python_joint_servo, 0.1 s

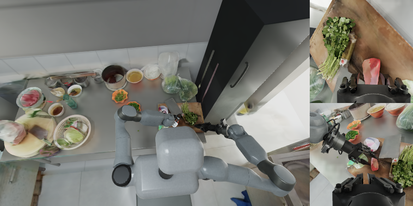R joints 22 -19 -80 113 75 -18 -43, 350 -292 210, 42 71 -57, 62 -68 -39, 14. L joints 152 89 -83 -86 -23 32 20, 472 -158 61, 33 -34 -88, -61 64 -47, 53. Camera -88 39 1430, 48 -2 -87, -9 -100 -2
right.servo_j([0.382, -0.332, -1.402, 1.969, 1.306, -0.313, -0.744])
right.gripper.move(0.014)
left.servo_j([2.646, 1.548, -1.454, -1.503, -0.402, 0.551, 0.352])
left.gripper.move(0.053)

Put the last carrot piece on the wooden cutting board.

left.servo_j([2.555, 1.483, -1.476, -1.627, -0.420, 0.570, 0.387])
left.gripper.move(0.054)
